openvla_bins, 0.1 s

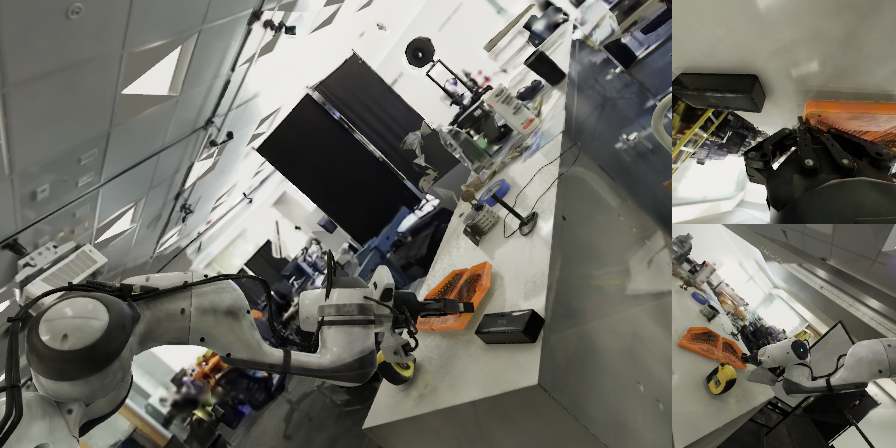R 271 173 836, 99 1 14, -13 32 94, 4. Camera 405, -74 -66 -6

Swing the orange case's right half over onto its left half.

121 121 131 113 140 120 0
